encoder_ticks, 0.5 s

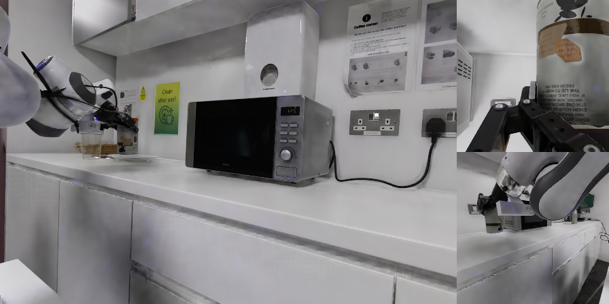R joints -53 -44 93 -139 3 192 49, 521 409 140, 87 16 -46, -19 98 0, 73. Camera -45 -454 115, 81 58 -4, 58 -81 5
1442,1552,3108,469,2081,4235,2602,73

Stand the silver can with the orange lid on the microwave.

1615,1735,2827,534,2009,4083,2430,32
